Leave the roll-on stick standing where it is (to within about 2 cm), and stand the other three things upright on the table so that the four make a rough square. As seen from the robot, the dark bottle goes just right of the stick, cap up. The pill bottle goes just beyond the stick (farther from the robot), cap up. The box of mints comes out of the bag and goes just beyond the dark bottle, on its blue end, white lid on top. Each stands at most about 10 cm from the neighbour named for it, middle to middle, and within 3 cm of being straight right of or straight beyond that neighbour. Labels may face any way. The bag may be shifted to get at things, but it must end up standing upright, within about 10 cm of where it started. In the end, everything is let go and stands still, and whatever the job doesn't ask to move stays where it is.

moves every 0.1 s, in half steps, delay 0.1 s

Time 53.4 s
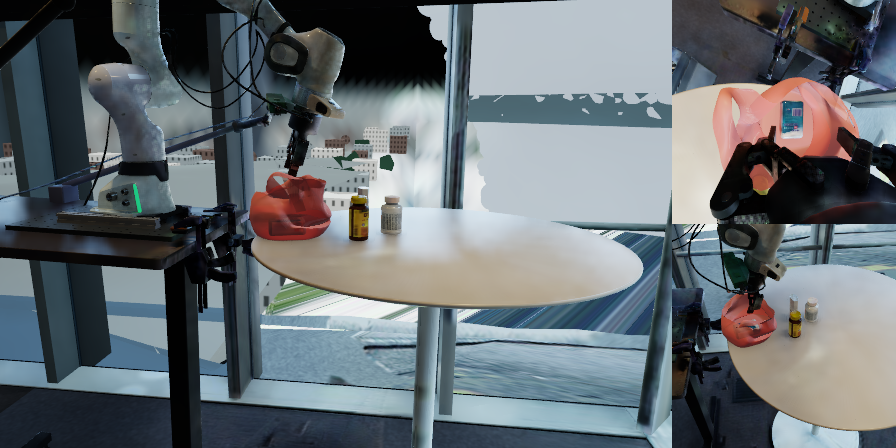C512 R465535553469594514484481597088e391401569

R496498499
R496496499
R496496499
R496496499
R496496499
R496496499
R498496500
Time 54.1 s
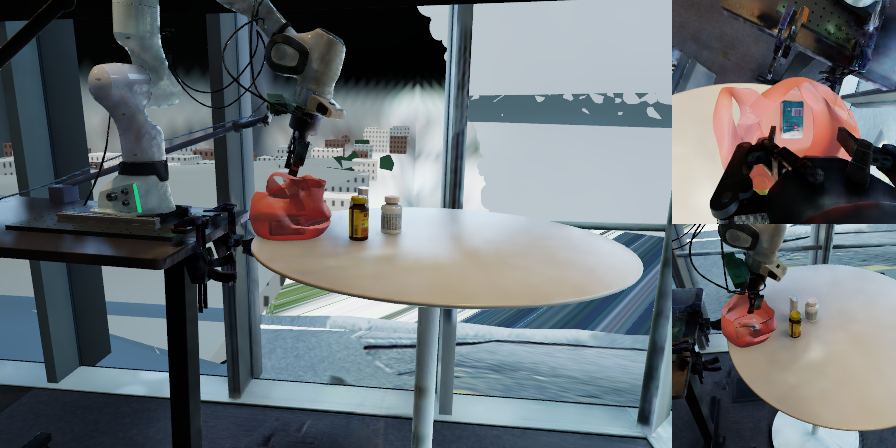C512 R465535553468594514484481597088e391402568

R498496500
hold
R499518502500500500494
R497540503500500500494
R495568505500500500488
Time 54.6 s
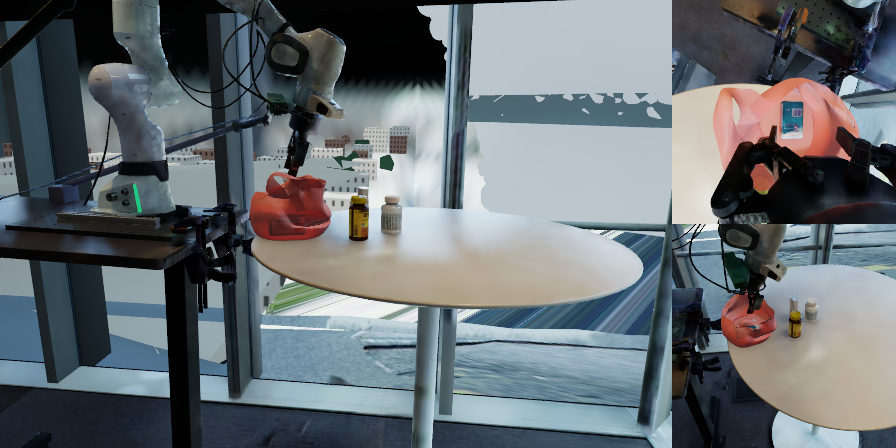C512 R464536553468594514484480597081e392402567

R496596507500502498493
R496600509500502498495
R495606512
R497608513
R499596513
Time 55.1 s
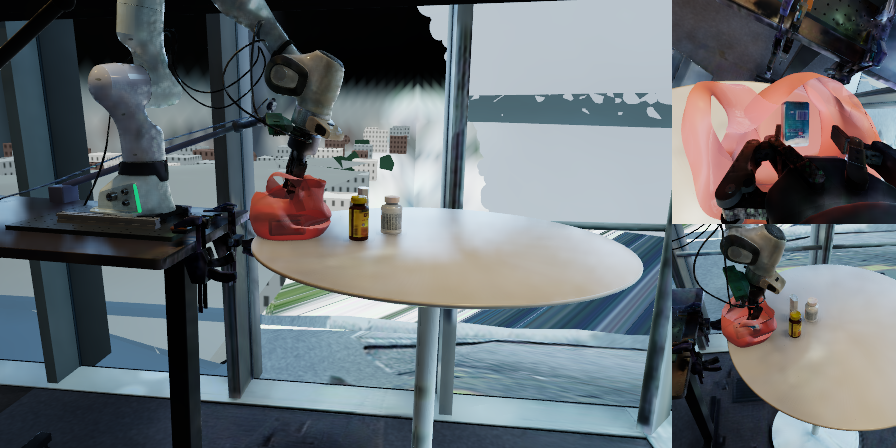C512 R463549554468593515485480597074e398405564

R497598513
R498600515
R498594515
R498586515
R499560511
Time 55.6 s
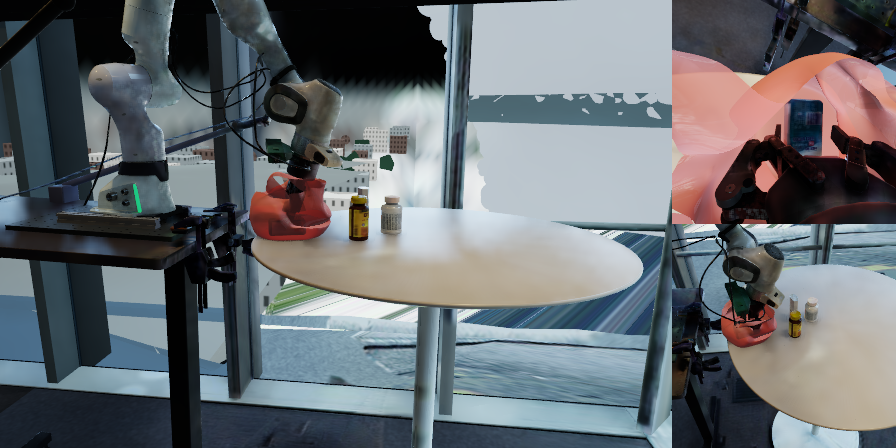C512 R462566555467593515485479597074e407411559

R500536508
R503516503
R505510505
R505510505497500497460
R505510505497500497460
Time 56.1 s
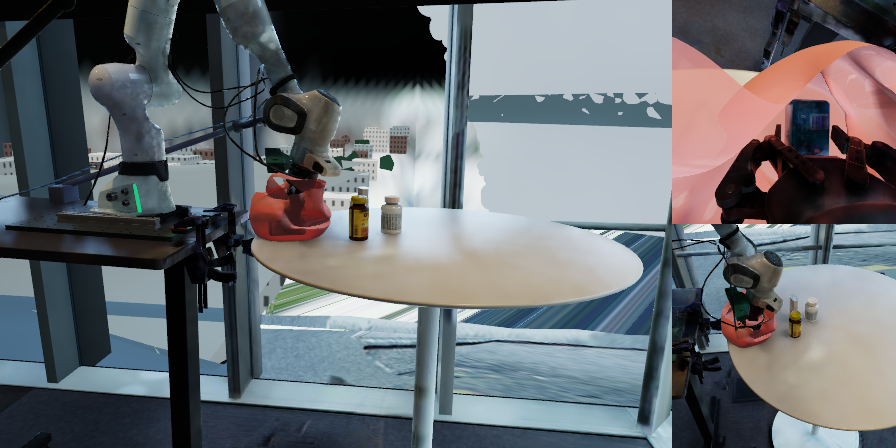C512 R462569556467593515485479597070e410413558

R505510505497500497460
R505510505497500497460
R505510505497500497460
R503508503498500499460
R503508503
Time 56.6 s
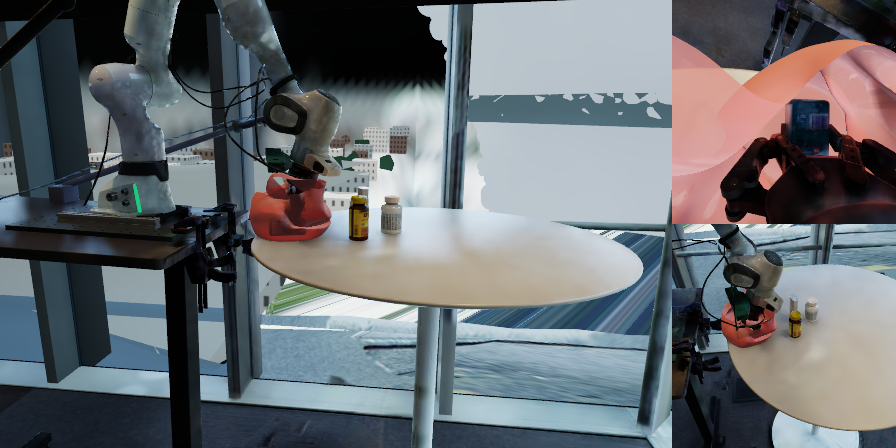C512 R462569556467593514485480597061e410413558

R503508503
R503508503
R501508504
R500490500
R498470499
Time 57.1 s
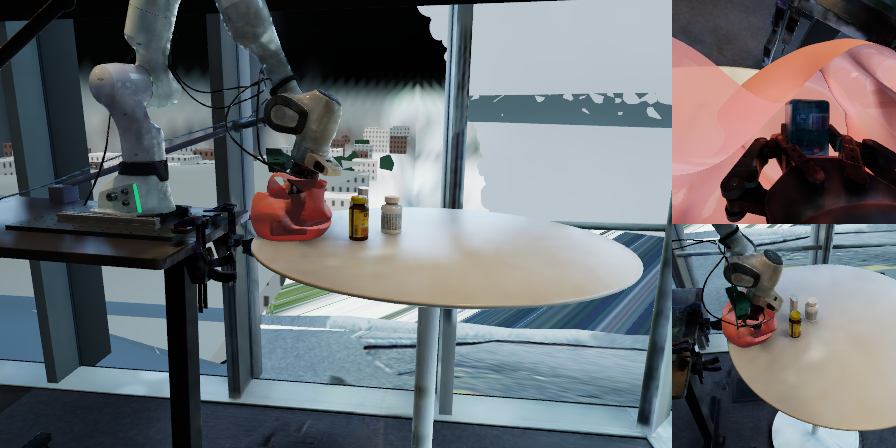C512 R463569556468594513485481597061e410413559

R497444495
R496418493
R494394491
R488376493
R486356493
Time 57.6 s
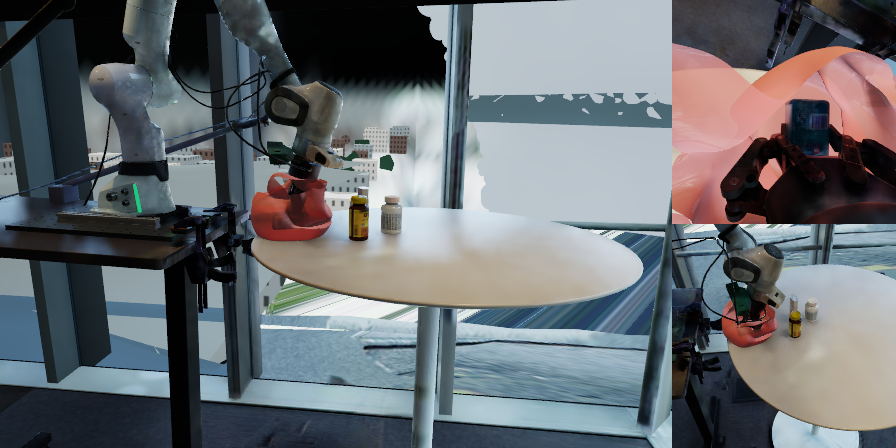C512 R464561554469594512485483597061e405410562

R483342496
R483340496506498500490
R483342496506498500490
R481368499507498502490
R482390501509498502490
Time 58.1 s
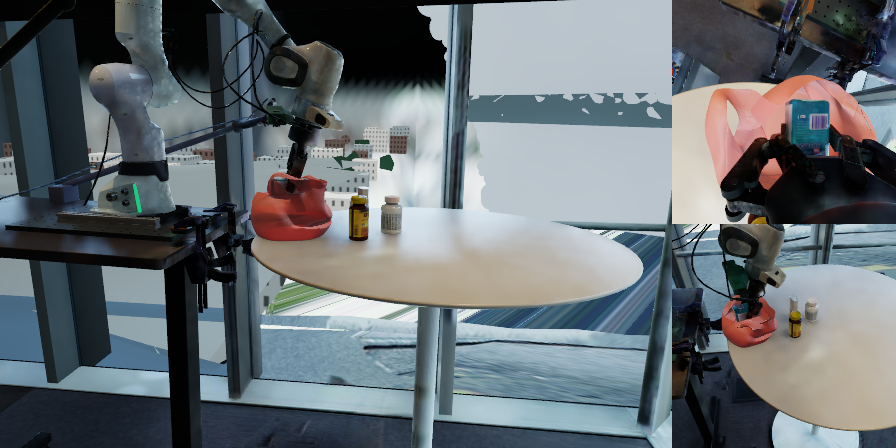C512 R464538552469595510486485598061e393402568

R483426504509498502490
R485454506509496504490
R485470506509496504490
R485476506509498504490
R487478505509498504490
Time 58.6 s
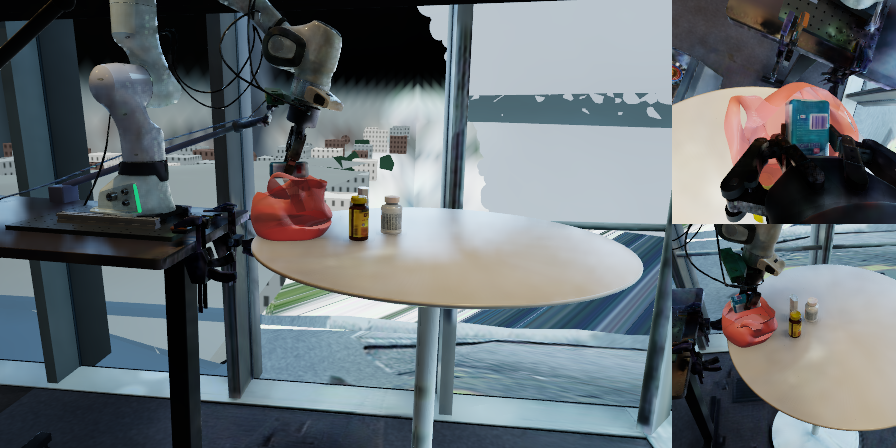C512 R464532551470595510486485598061e387400571

R487478505509498504490
R489478505509498502490
R495480503
R497486503
R499494502
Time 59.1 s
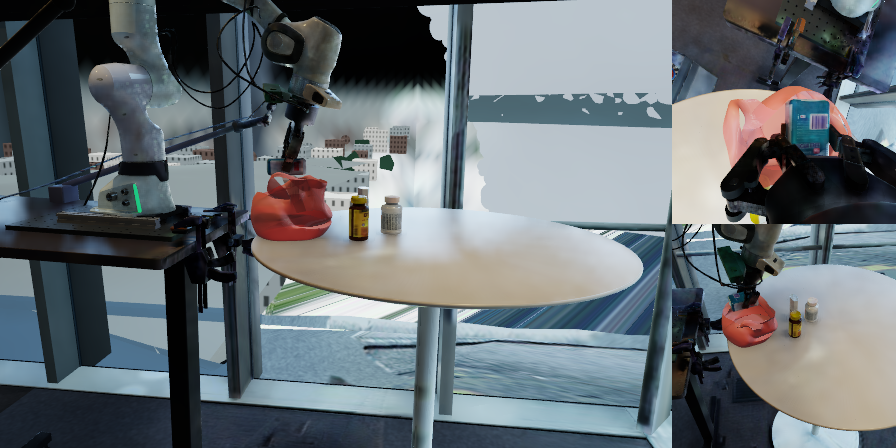C512 R462529552468594514485480597061e387400571

hold
R499504502
R498504500
R498504500
R498504500
R498504500
R498504500
R498504500
R500504500
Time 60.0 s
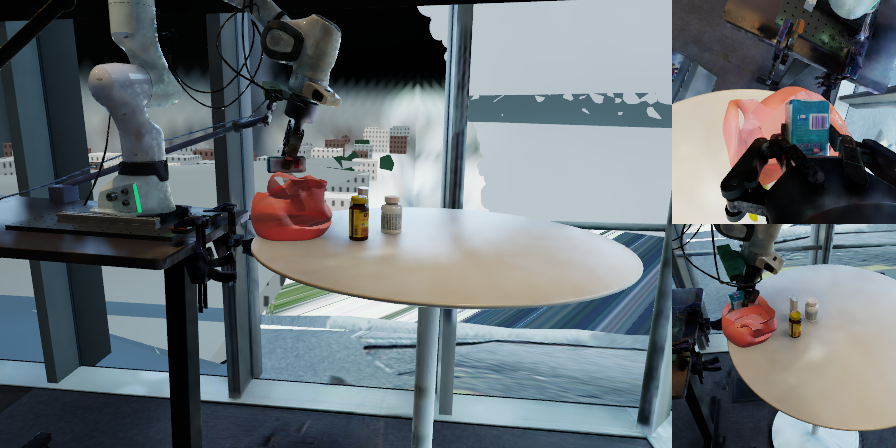C512 R462528552468594514485480597061e386400571

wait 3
R522494497501498496490
R542486494504496493490
R570476491511490485490
R592468487515484480490
R593468485517484479490
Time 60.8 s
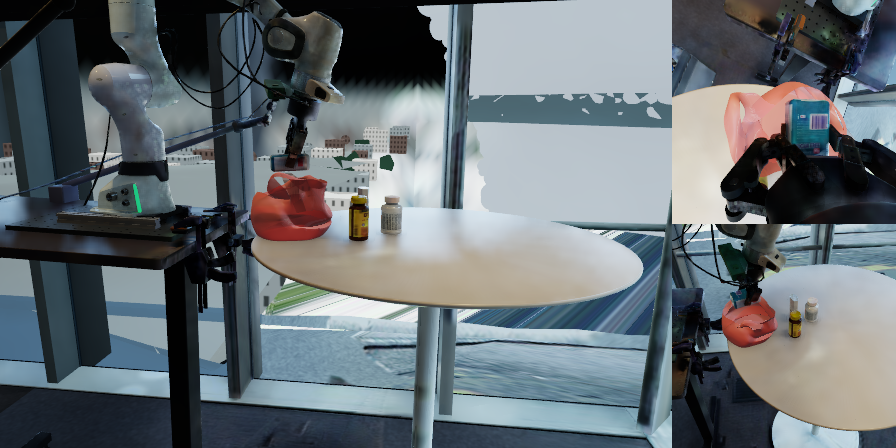C512 R467526552473595516481478596061e387400571

R599470483519480477490
R603472482522478474490
R589480484519480477490
R594484480522478474490
R600490479524476471490
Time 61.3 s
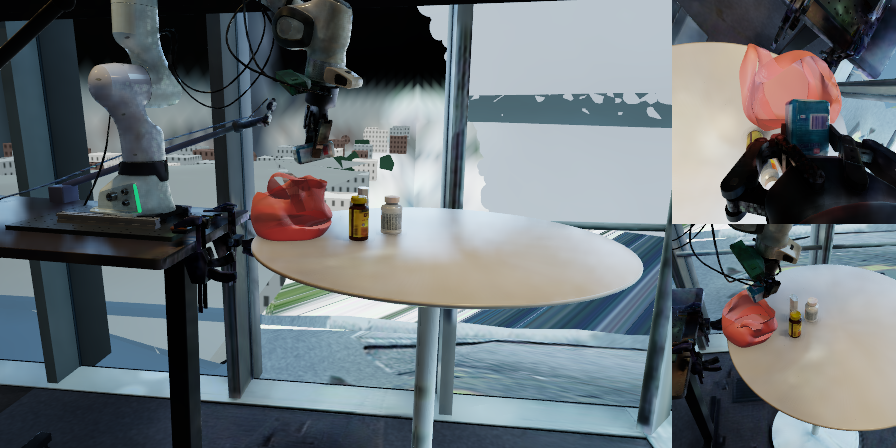C512 R482520551485595525466471590061e390401568

R582494481519480477490
R587500478520478474490
R596506478523476469490
R605510476528472464490
R611516472530470464490
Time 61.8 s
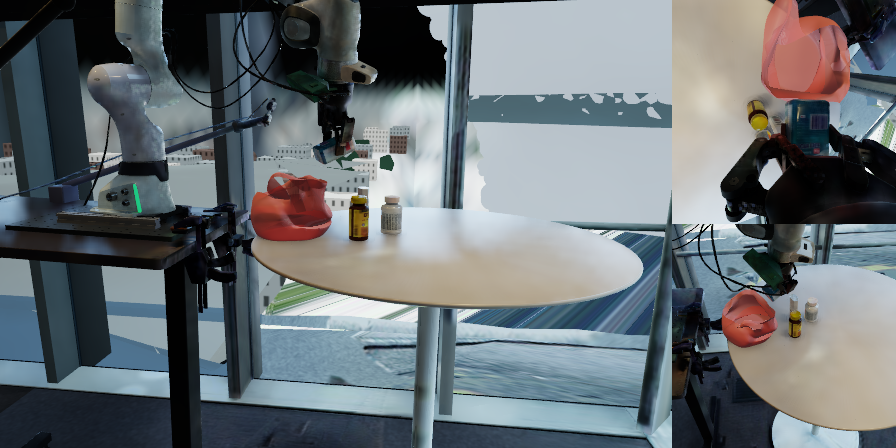C512 R496518548497592538449466579061e396405562

R612526470530470462490
R612530472530470462490
R611536474530470462490
R609538475531470461490
R605542476531468461490
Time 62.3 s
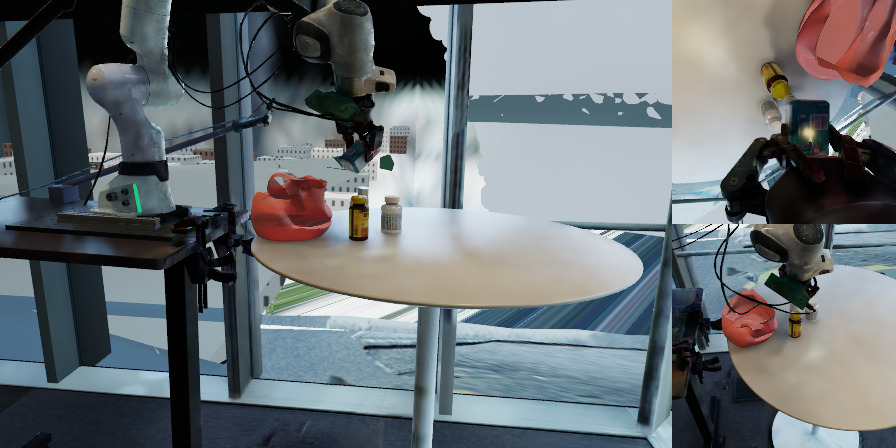C512 R513523544510583554429468563061e406414551

R601544475534468463490
R593552475534468463490
R589556476533468461490
R576568481533468461490
R566576485533468461490
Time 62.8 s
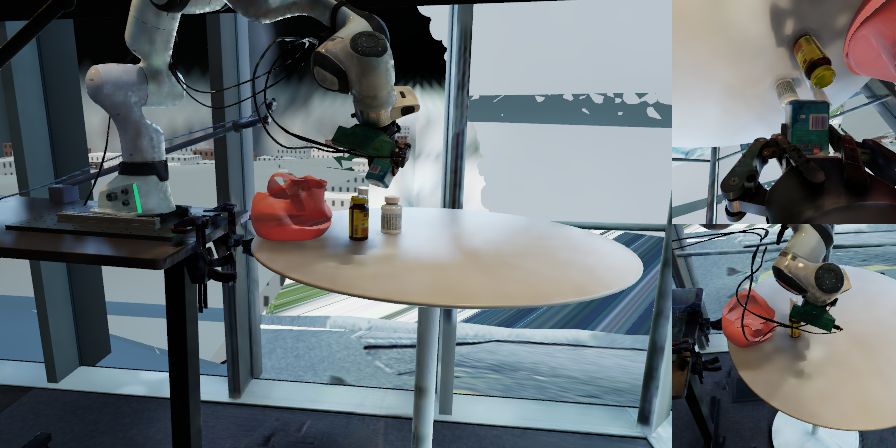C512 R526531540516569571413476543061e416431538

R548586496533468461490
R536594503533470461490
R526576506525478469490
R518570508522482474490
R512560507517484479490
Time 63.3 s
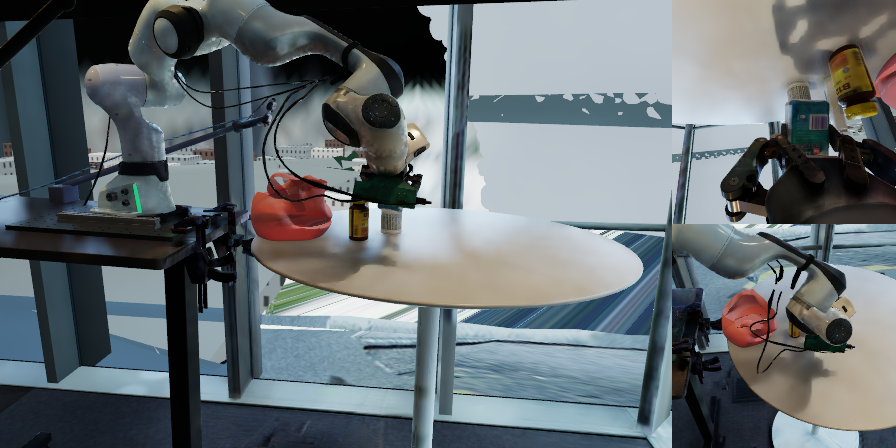C512 R530547540516552584404489526061e422452528

R509552510516484482490
R506548509515486484490
R506542507511488487490
R505538505508490490490
R505534503506492492490
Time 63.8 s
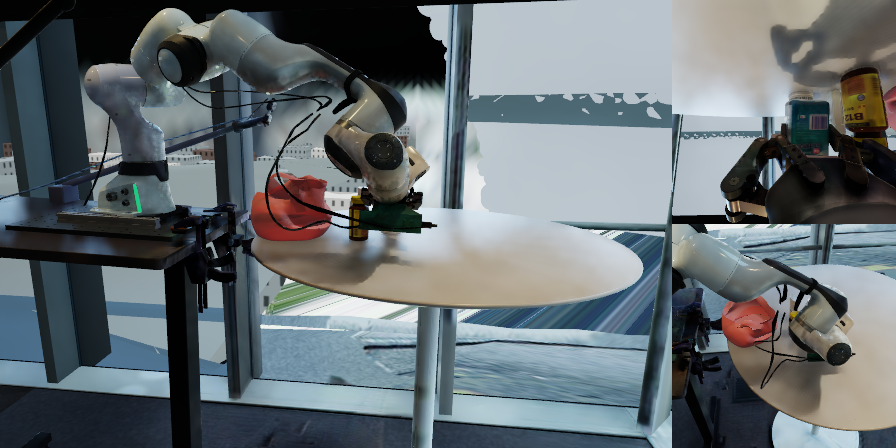C512 R530554541516544589402496519061e424464526

R503530503503494495490
R501530504503494495490
R499530504501492496490
R497530505501492496490
R497528505501492498490
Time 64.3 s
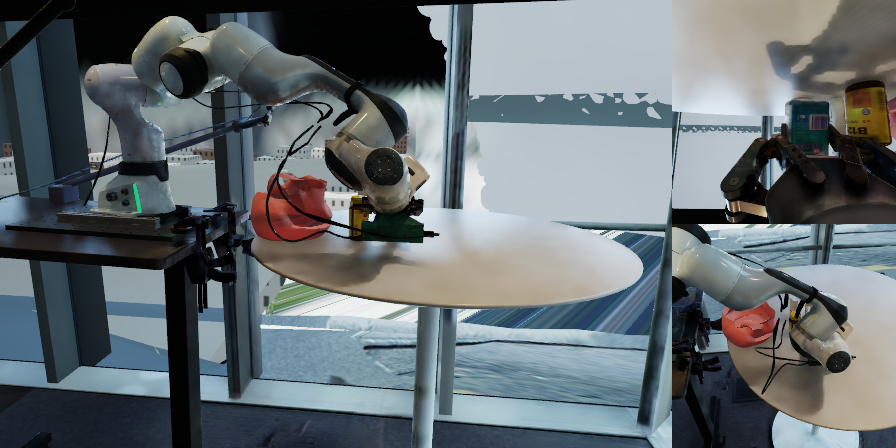C512 R531557541516541590402499518061e425469525

R498524507500494500490
R498520507500494500490
R498516507498494500490
R498514507498494500490
R496514507498494500490
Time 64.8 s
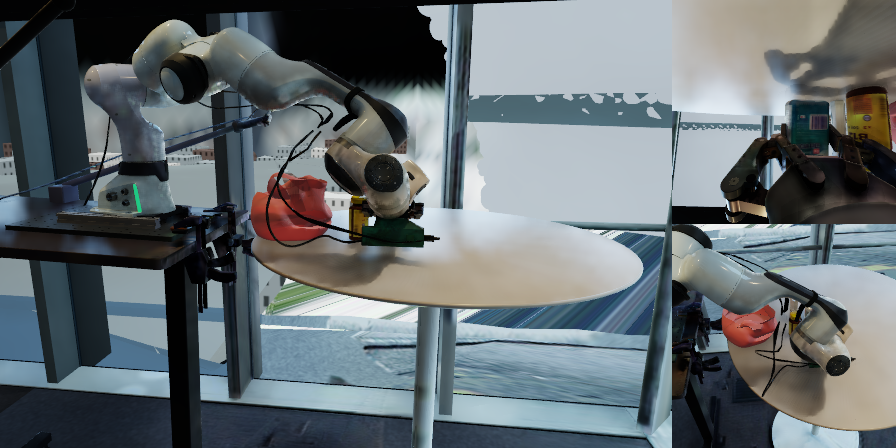C512 R531558541516540590402499518061e425472525

R496514507498494500490
R497514505
R499508502
R500504500
hold
